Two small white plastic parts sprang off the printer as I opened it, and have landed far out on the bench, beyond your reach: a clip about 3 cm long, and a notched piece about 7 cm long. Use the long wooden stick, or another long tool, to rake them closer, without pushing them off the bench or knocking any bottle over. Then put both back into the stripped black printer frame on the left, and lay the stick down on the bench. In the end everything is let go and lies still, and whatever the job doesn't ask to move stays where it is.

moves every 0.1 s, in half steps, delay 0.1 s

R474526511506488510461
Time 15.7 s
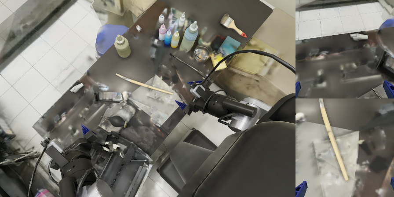C578 R531687299433559546557500582104e628624236 L420654250447557563577501563103e492652171

R449552521511478522460
R436576526514470527460
R427584529516466530462
R439578527514472524475
R452564521511478519491
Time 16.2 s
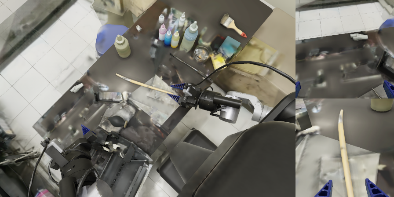C578 R515702306412533533535500594033e625632258 L420654250447557563577501563103e492652171

R476536510505488509500
R495516503
hold
hold
hold
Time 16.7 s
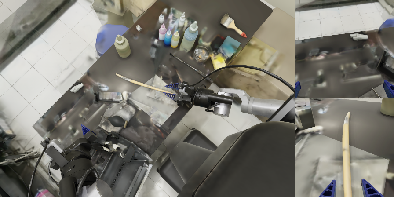C578 R512707307409529529530499595033e619637267 L420654250447557563577501563103e492652171

hold
R497520499
R496540500498498501500
R498542501
R501536502
R500522500500500500468
R500510500500500500468
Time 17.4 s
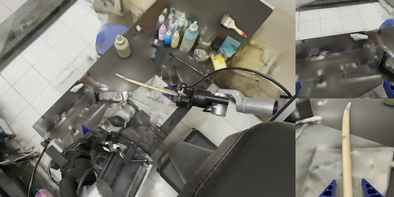C578 R511715307408529528529500596018e615639269 L420654250447557563577501563103e492652171

R499502498500500500482
R501502497499500498491
R501502497499500498491
R502502499500500500491
hold
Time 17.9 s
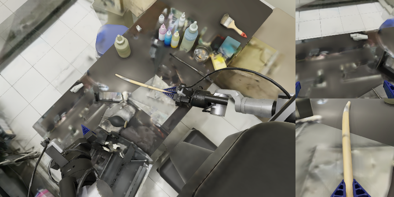C578 R511715307408529528529500596010e614640269 L420654250447557563577501563103e492652171

hold
hold
hold
R496476500 L475514501499506498500
R490450499501500497491 L450528502496512498500
R455428506500498493491 L428540496495514499500e422476455
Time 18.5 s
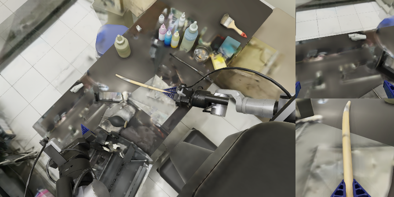C578 R510712307409531528529500596010e614639269 L415656251451558565580501559103e487650169

R423424508498498489491 L425544498495516496500e418468456
R400416508497496488491 L420550494492516495500
R392416506495496484491 L420544498494516497500
R386414507494496482491 L421544496495516496500
R386418507496496481491 L422546497495516496500
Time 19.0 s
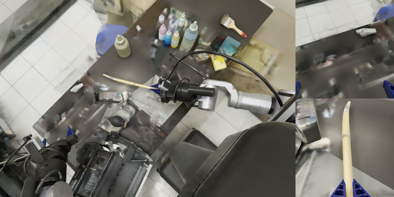C578 R489696307416550523527500596010e606641274 L396667251465562571590501544103e469643165

R386418507496496481491 L430542495495512496500
R387420506495496480491 L443534499495510496500
R386420507497494479491 L468518498498506497500
R386424507496494477491 L490506499
R388424503495496475491
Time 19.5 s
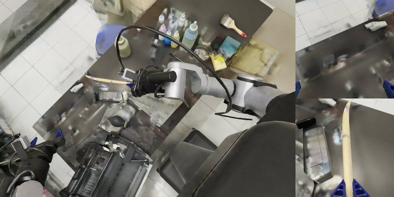C578 R461680308430569517523499597010e572640288 L385674251472564571593500537103e459636168

R391422504494496474491
R400424504494496474491
R409428503494498471491
R429438498494498474491e380376506
R445448498495498480491e409380496
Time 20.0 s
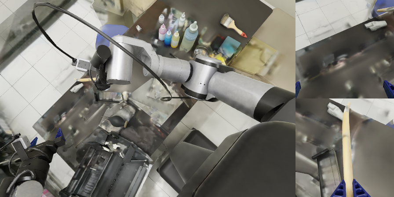C578 R438663307450586509519501598010e535620294 L385674251472564571593500537103e459636168

R475474508500500488491
R489488502
hold
R496496498
R496496498
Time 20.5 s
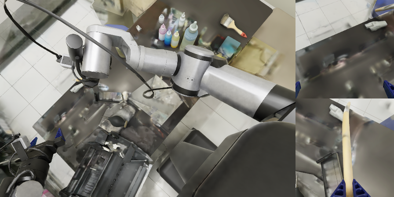C578 R435660308455589509519500598010e526609294 L385674251472564571593500537103e459636168

R496496498
R496496498
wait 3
R503518494
R508536486500498500491
R510544489
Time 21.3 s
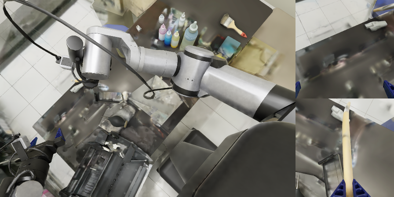C578 R435663306454588509518500598010e527610294 L385674251472564571593500537103e459636168

R505538497
R509522481500498500491e515510510
R517510462500496500491e518510515
R518502452502494499491
R520502447502492499491
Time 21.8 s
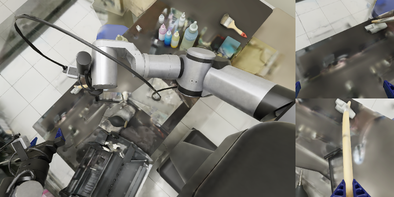C578 R438667299454588507516500599010e530614295 L385674251472564571593500537103e459636168

R520502447500492500491
R521502448500494500491
R511502472e509502507
R504502491e503494510
R501500506
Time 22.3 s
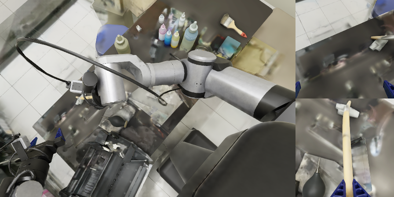C578 R441667290453588505511500599010e533618295 L385674251472564571593500537103e459636168

hold
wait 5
R513504483499496503491
R526506466499492503491
R536512458501492502491
R536510455502492503491
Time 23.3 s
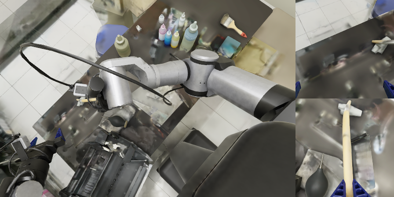C578 R445668285452587504508500600010e536620296 L385674251472564571593500537103e459636168

R535512454499492503491e526514513
R532510456499492503491e524508514
R518506475
R507504491
hold
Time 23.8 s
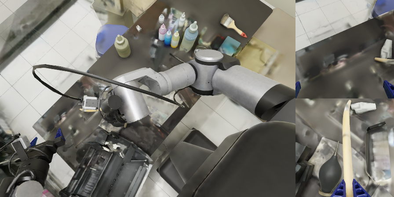C578 R451670276450586501503500600010e541623298 L385674251472564571593500537103e459637168

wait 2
R506476499503504510491 L510514513498500501495
R510450497504506519491 L521526527497500499495
R524446516512512528491 L540542544496502498485
R537450543518522534491 L544550551496502498487
R559462556519526533491 L549556555496502498481
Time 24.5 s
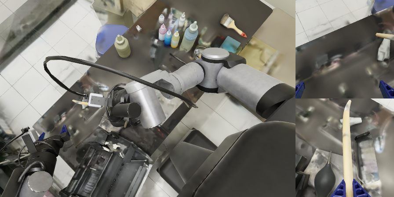C578 R455659282435574516515493599010e550626301 L391682258473566570593500536088e462639172

R566466565519530533491 L546558554496500498487
R575476576516534530491 L549558555496502498481
R581482582513536530491 L549558555496502498487
R581490589510536524491 L548556553495500496487
R578496589507534519491 L548556553495502496493
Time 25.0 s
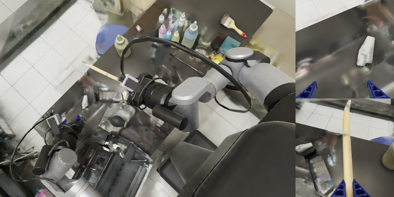C578 R474652304428549548549488586010e573631304 L402696272474569567593500536060e468643181

R574498598501536518491 L541546546
R571500600496536514491e577504485 L535540535496502498500
R568510606492534507491e560500488 L518522519e490494503
R564520608486534504491 L507506508e484494489
R558538610479534496491
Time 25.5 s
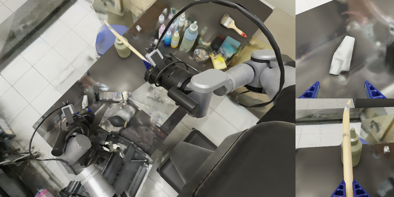C578 R492654331442546567575498567010e590631303 L408704279475571566594500535057e469643186

R550552605473532490491 L505502501
R542558598472530484491
R535556591474526483491
R527548573477520485491e468498509 Le489496490
R520540558483516487491e466500506 Le488494488
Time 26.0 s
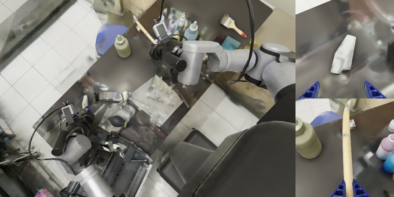C578 R503669353465568564588501547010e590627307 L409704279476571566594499535057e468642186

R508520530489510493491
R503504512
hold
hold
hold
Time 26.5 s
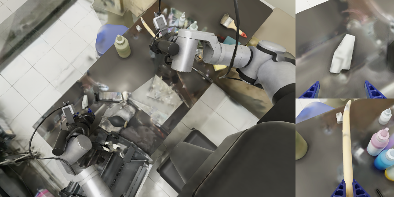C578 R504672357470573562590500543010e586627308 L409704279476571566594500535057e467642185

hold
hold
hold
R509514507503488501491 L491528519
R517530513504474502491 L482554541500502500500
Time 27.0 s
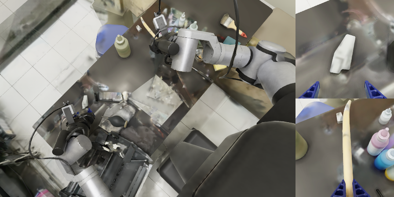C578 R503672357467572561588501547010e589627307 L407705281475570567594500535057e466640188

R531550517503472501491 L488560539
R530556519503474501491 L489550528
R523552512502486499491 L495532512497500499460
R515544505 L499516498499500498460
R513526483 L501506497500500500460
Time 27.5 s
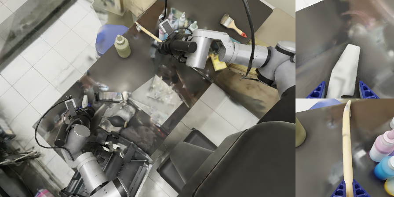C578 R508684361455570556578500562010e601625305 L405715288476570567594500533033e463634200

R523514468 L501504497500500500468
R527508456 L503504498499500498468
R533506450 L503504498499500498468
R535506445 L506476490
R533504446 L508450482
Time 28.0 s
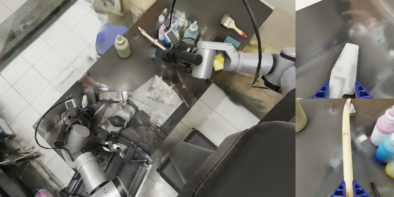C578 R514686350456570556578500562010e607627299 L406714287477571566594499534033e463635195

R532504444 L519424461500504504490e494528396
R534506443e538508459 L538414443499506503490e496524384
R533508441e536508455 L558424421496512505490
R534506443 L564426416499512503490
R531504447 L562432405497510502490
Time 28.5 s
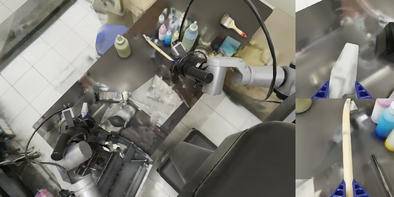C578 R522687336456570556578500562010e615628291 L416695270479573566596501529033e465640170

R529506448 L564432404497510502490
R502492460501498502491 L563434402497512502490
R474476469505498504491 L560440397497510502490
R459478462510500508491e477540465 L559448395496510500490
R455488448510500508491e473548446 L560456390494510501490
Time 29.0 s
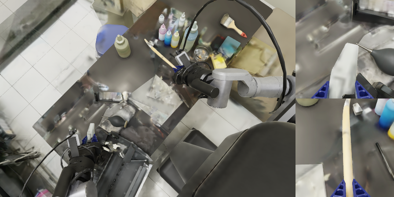C578 R521683327453565560578499562010e617631284 L432680243485575564598502520033e471635142

R474500460 L554470382492510502490e553456401
R494502485 L551486379488512500490e563448407
L537514378486510499490
L529534376485508498490
L515554384483506494490
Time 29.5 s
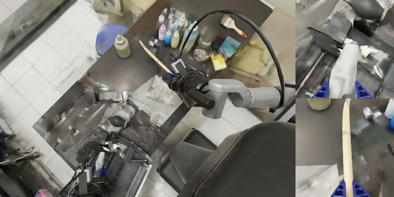C578 R518683322452564560578500562010e614636279 L444679212492581558599503510033e483623121

L500566393481506495490
L492558416483506494490
L494546434487504494490
L497524467494502497490
L501508490
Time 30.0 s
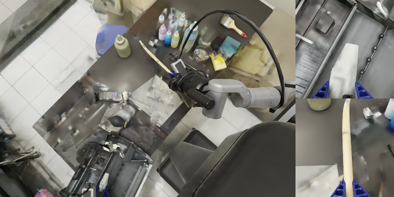C578 R517683322452564560578500562010e616635278 L443692193498588547600500505032e488616115

hold
hold
R514518480504488507491 L495520503503498501490
R527536459509478511491 L490542506503496501490
R543566440509470511491 L493554504502494499490
R536574435512462516491 L494554506
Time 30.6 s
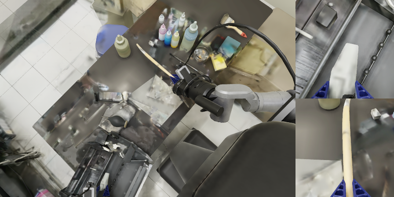C578 R520688315437554556568502574010e623632271 L442699194496588548600500508032e489619116

R520588447514458515491 L498544501
R500582468514462515491 L500534500
R503554489507480508491 L500518500
R503558498502486503491 L501506502502500499514
R485562495507476508491 L499502503503500501513
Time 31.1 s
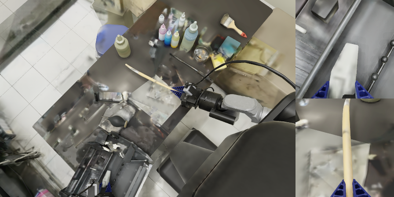C578 R519704305417540538541501591010e624633252 L442706194496587549600500508033e490623119

R495562503505488504491 L498502501501500502510
R503550510
R500526504498502501523e485510506
R500510504498500501523e501502513
R498504501500500500517 Le492492495
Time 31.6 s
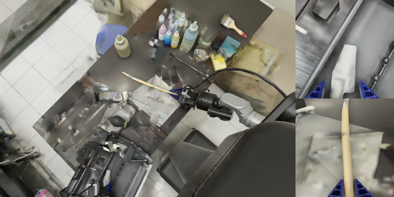C578 R519714305414538533536500593030e615640245 L441706194496587549600500508044e490623119

Le492492495
hold
R502500503
hold
hold
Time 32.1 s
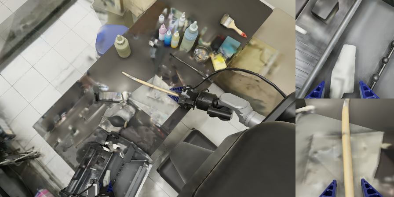C578 R519714305414538534537500593032e615640246 L442706194496587549600500508044e489622118

hold
hold
hold
R507470500 L501474495
R512442500499500498500 L501448490
R493440535497510490500 L489424493503496501500
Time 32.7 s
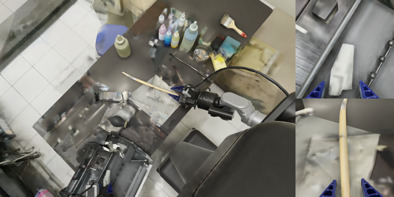C578 R521709307415539535538500593032e618637251 L442701193496587549600500508044e489620117

R483466534496510493500 L489450497
R466462545497512495500 L485444498502496503500
R481480535494512494500 L492460498
R466478557496514489506 L466450509508492505507
R462492590489528481506 L446434515514482504507
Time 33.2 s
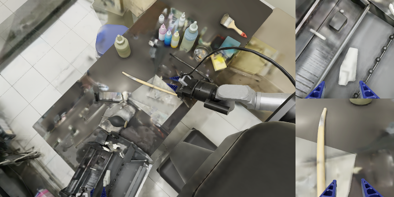C578 R517704320426550545553502585035e621630277 L438688193493585552599500514047e488614114

R447482615495528480507 L429422521515478505526
R448492612492530479505 L428424524515480505523
R452496619492532479506 L426428525513480506534
R453494621493532481500e387510553 L427430522513480506524
R456496614493530481500e386508539 L441442519512484505521e478512513
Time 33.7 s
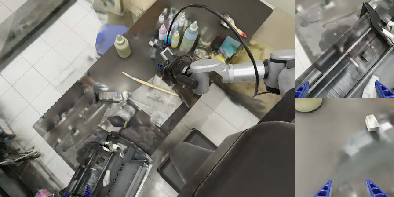C578 R506703351453566558575495566045e598628302 L420669199479577560594500533093e484613115

R461496611493530481500 L453454514509488504510e480512514
R469496593495526484500 L473474509505494501505
R476496573497520490500 L489492502
R490500538497510495500
R499498514
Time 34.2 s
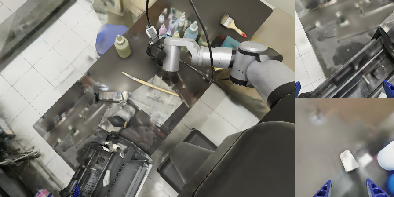C578 R499702371473574562585488551045e575628308 L414663201475574562592500538103e481615116

hold
hold
hold
R493528516
R488558530500496500500
R492558533
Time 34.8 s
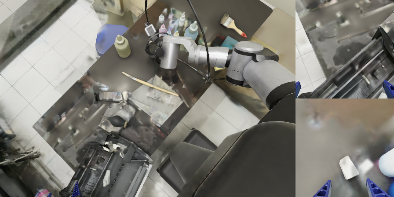C578 R497708374472574561584489553045e571628307 L414663201475574562592500538103e480615117

R495544531
R494522517502502499460
R501510506502502499460
R500502500500500500470
R500500500500500500481
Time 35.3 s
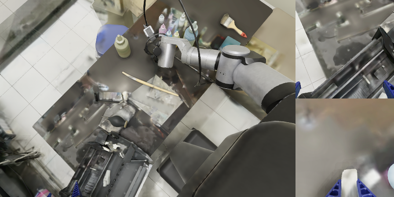C578 R496714378473574562585488552020e564629305 L414663201475574562592500538103e480615117

R500500500500500500482
R500500500500500500482
R497476488
R495452475
R487442443498490501490
R483444417498482504490
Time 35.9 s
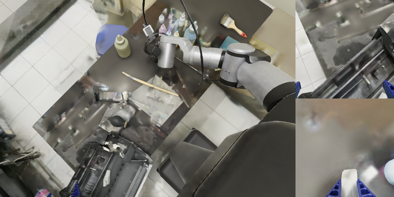C578 R496706372472574561583487554020e570628306 L414663201475574562592500538103e480615117

R481460390498474504490
R481474377497468502490
R481480370495466503490
R480478372495466503490
R482480371497466502490e533516481
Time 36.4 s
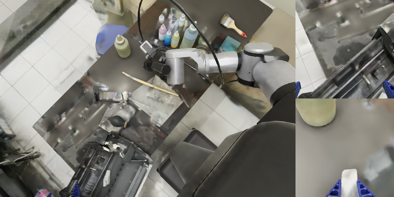C578 R491698342455575549566491574020e583629306 L414663201475574562592500538103e480615117

R482480371498468504490e526518478
R482480371494468506490
R480480372495466503490
R483480373497468502490
R481480370495468503490
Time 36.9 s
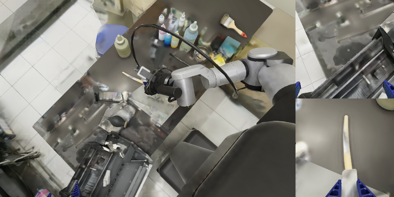C578 R486693309441575531542495591020e587632303 L414663201475574562592500538103e480615117

R479482371495466503490
R478480373495466503490e489526474
R477478374496468505490e482528469
R478482373496470505490
R476484373496468505490
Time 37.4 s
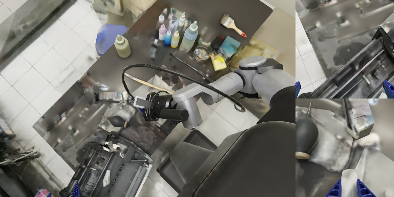C578 R480689275433574509513500599020e582637297 L414663201475574562592500538103e480615117

R471482376496466505490
R467486378498466504490
R464490377498468504490e449522461
R459496380499468505490e446522455
R454500383496468505490
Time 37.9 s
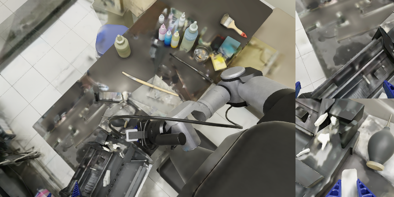C578 R471685243431571486482502598020e569642289 L414663201475574562592500538103e480615117

R445508388499470505490
R437514393500470507490
R436524403501472506490
R437528417503476505490
R448528436502480503490
